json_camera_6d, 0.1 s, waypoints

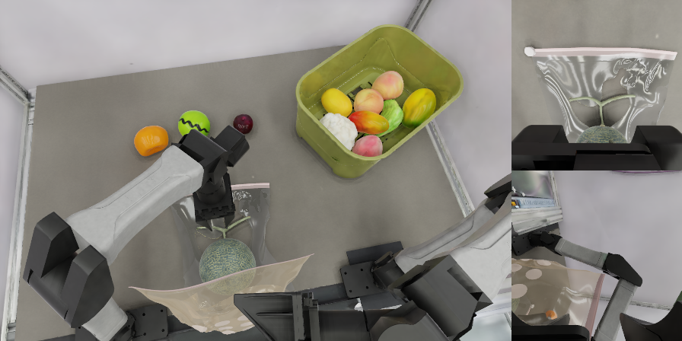R -8 173 444, -98 9 17, -19 -35 -92, 73. L -82 123 730, 1 46 89, 99 -15 7, 30. Camera 826, 1 -38 -92
{"right": {"position": [-0.008, 0.173, 0.444], "rotation": [0.024, 0.931, -0.365, -0.187, -0.354, -0.916], "gripper": 0.073}, "left": {"position": [-0.082, 0.123, 0.730], "rotation": [-0.162, -0.876, 0.453, 0.987, -0.147, 0.070], "gripper": 0.030}}

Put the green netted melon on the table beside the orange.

{"right": {"position": [-0.008, 0.173, 0.444], "rotation": [0.017, 0.929, -0.370, -0.178, -0.361, -0.915], "gripper": 0.074}, "left": {"position": [-0.082, 0.126, 0.735], "rotation": [-0.166, -0.877, 0.451, 0.986, -0.148, 0.075], "gripper": 0.029}}
